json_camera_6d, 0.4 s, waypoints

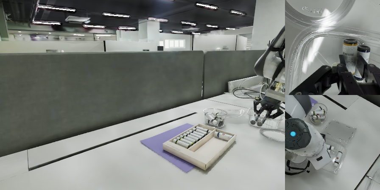R 622 133 877, -25 90 36, -85 -38 37, 23. Camera 376, -3 -97 -23
{"arm": {"position": [0.622, 0.133, 0.877], "rotation": [-0.472, 0.215, -0.855, -0.847, -0.380, 0.372], "gripper": 0.023}}

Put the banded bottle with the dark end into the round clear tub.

{"arm": {"position": [0.626, 0.085, 0.862], "rotation": [-0.472, 0.215, -0.855, -0.847, -0.380, 0.372], "gripper": 0.000}}
